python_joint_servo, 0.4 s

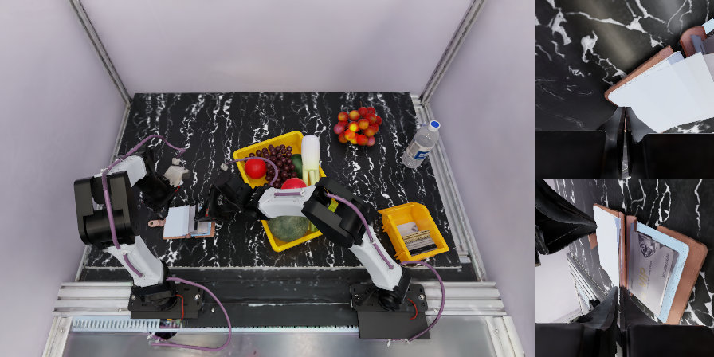R joints 60 130 84 10 -14 70, 230 235 46, 19 80 -58, 4 -59 -81, 1. L joints 11 100 57 -48 11 45, 252 351 16, 1 -19 -98, -55 -82 15, 0. Camera -172 14 963, 50 1 -86, 0 -100 -1
right.servo_j([1.046, 2.272, 1.466, 0.168, -0.244, 1.219])
right.gripper.move(0.001)
left.servo_j([0.194, 1.752, 0.996, -0.845, 0.193, 0.783])
left.gripper.move(0.000)

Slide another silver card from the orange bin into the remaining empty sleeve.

right.servo_j([1.056, 2.304, 1.528, 0.126, -0.234, 1.214])
right.gripper.move(0.000)
left.servo_j([0.193, 1.762, 0.999, -0.847, 0.195, 0.779])
